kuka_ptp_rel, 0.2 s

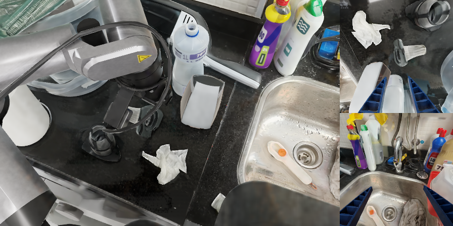R joints -8 -15 -41 -136 123 -77 64, 436 -312 161, 92 26 -28, 28 -96 3, 101. L joints -95 85 -66 -113 -75 -89 47, 365 241 157, 11 -2 -99, 17 98 0, 41. Camera 31 70 813, 43 16 -89, 34 -94 0

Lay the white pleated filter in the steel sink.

L: PTP_REL {A1 5.64, A2 9.82, A3 0.53, A4 -3.22, A5 3.62, A6 10.13, A7 6.13}
L: GRIP(40.4)
